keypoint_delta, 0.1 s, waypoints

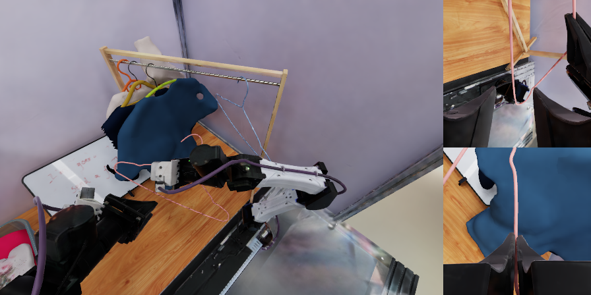R -160 461 303, -91 26 32, 7 -67 74, 4. L -197 473 170, 14 55 82, 49 -76 42, 41. Camera 834, 0 77 63, 100 0 0

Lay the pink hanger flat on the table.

R499499500501499503500504497 L499509521500506496504498499
